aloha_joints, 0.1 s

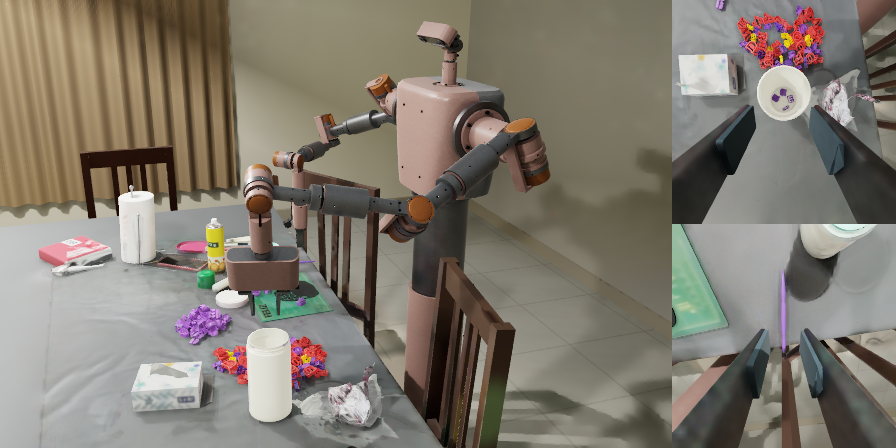R joints 140 -33 -149 -108 69 92 56, 315 -432 80, 0 -1 -100, -21 -98 1, 26. L joints -156 -73 126 -43 -60 102 93, 643 408 284, -9 -33 -94, -96 28 -1, 47. Camera 940 1679 950, -32 -88 -34, -94 34 0
[-2.727, -1.274, 2.195, -0.758, -1.049, 1.780, 1.615, 0.60, 2.440, -0.571, -2.602, -1.878, 1.208, 1.611, 0.979, 0.33]

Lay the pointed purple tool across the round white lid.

[-2.727, -1.274, 2.195, -0.758, -1.049, 1.780, 1.615, 0.58, 2.417, -0.592, -2.626, -1.841, 1.171, 1.570, 0.975, 0.33]
